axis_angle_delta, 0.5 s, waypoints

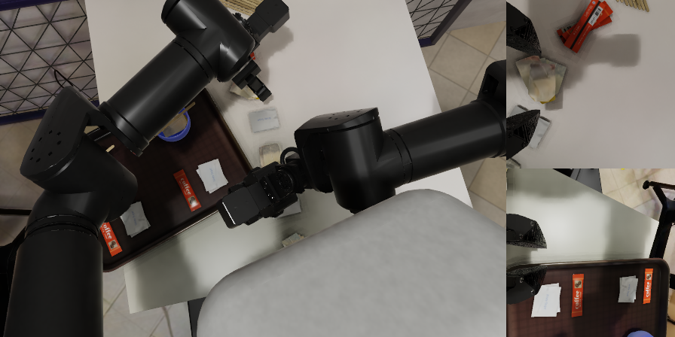R 237 67 100, -7 47 -88, 94 34 10, 23. L 521 -9 58, 13 -23 -96, -85 -53 1, 71. Camera 163 45 875, 19 -3 -98, -16 -99 0

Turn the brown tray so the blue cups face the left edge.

right position: -0.3 1.6 0.0; rotation: -0.01 0.01 -1.00 0.1; gripper: 2.4
left position: 0.6 5.3 4.1; rotation: -0.09 -0.99 -0.04 0.4; gripper: 3.1
